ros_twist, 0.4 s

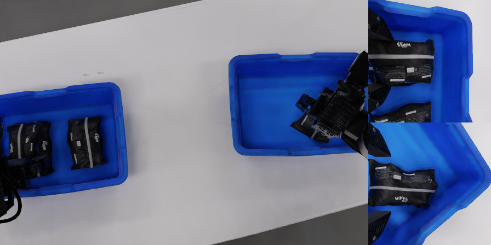R 447 -312 51, 17 -21 -96, -75 -66 1, 86. L 499 365 55, 42 -3 -91, -9 -100 -1, 66. Camera 219 66 1060, 27 -6 -96, -22 -98 0

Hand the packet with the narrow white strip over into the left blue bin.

right_twist: {linear: {x: 0.000, y: 0.001, z: 0.000}, angular: {x: 0.00, y: 0.00, z: 0.00}}
right_gripper: {position: 0.085}
left_twist: {linear: {x: 0.000, y: 0.002, z: 0.000}, angular: {x: 0.00, y: 0.00, z: 0.00}}
left_gripper: {position: 0.062}
